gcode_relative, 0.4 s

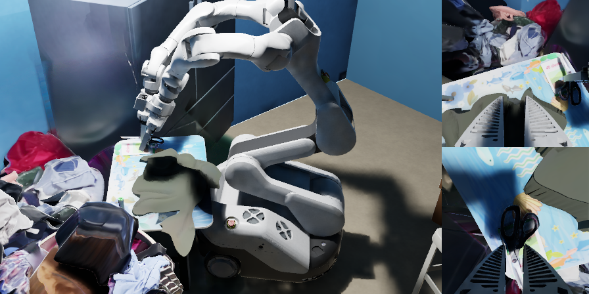R 563 -10 55, 21 -4 -98, 13 99 -1, 34. L 502 196 159, 41 -3 -91, -8 -100 0, 42. Base. Camera -22 1771 1263, 11 -82 -56, -99 -14 0

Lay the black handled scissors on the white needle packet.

T1 G91 G1 X12.1 Y2.8 Z-11.3 A0.0 B0.1 C-2.4 S30.5
T2 G91 G1 X0.0 Y0.0 Z0.0 A0.0 B0.0 C0.0 S41.9
